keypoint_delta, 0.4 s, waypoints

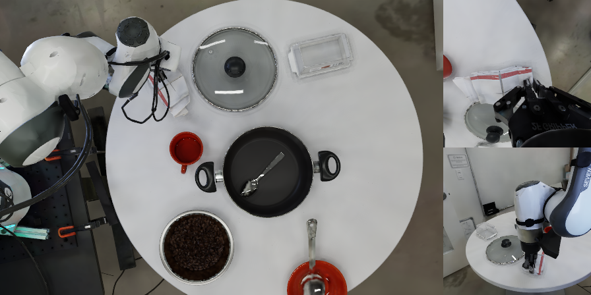R -177 1357 326, 1 100 1, -50 0 87, 11. Camera 1386, 1 100 7, 100 -1 0

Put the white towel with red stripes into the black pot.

R519370466492501508503501490
